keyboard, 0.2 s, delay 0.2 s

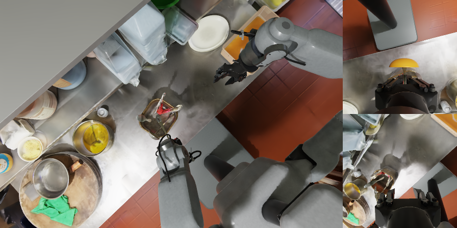R 195 868 189, -29 93 -20, 96 27 -11, 54. L -1 992 -57, 1 100 9, -87 6 -50, 10. Camera 1319, 0 100 7, 100 0 0

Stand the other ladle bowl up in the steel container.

L> a8 f1 w19 k5 q7 l2 x10
